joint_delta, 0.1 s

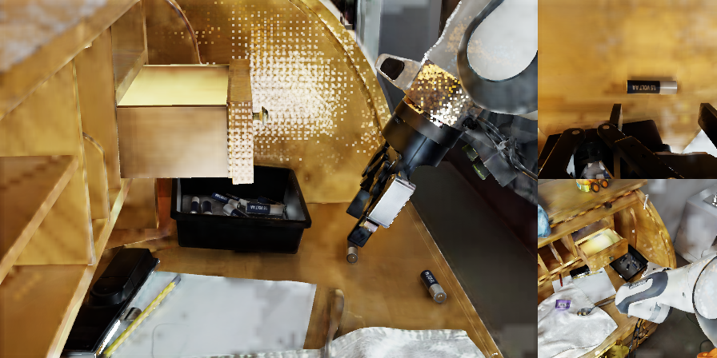R joints -63 37 36 -137 -4 190 -44, 544 -198 42, 48 9 -87, -20 98 -1, 67. Camera 440 544 396, 26 -89 -37, -96 -28 0

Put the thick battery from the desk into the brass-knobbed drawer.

R514517484512500506497499
